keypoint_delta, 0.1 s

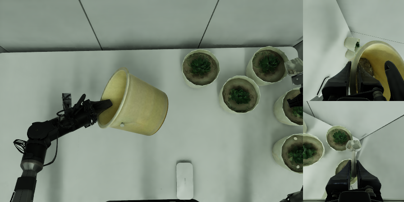R 469 893 189, 17 82 54, 87 -38 30, 11. L -141 938 137, 81 36 46, 20 -91 36, 11. Camera 1146, 0 99 16, 100 0 0

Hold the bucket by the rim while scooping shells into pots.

R505503508508507486487516482 L501501498502508491507487499
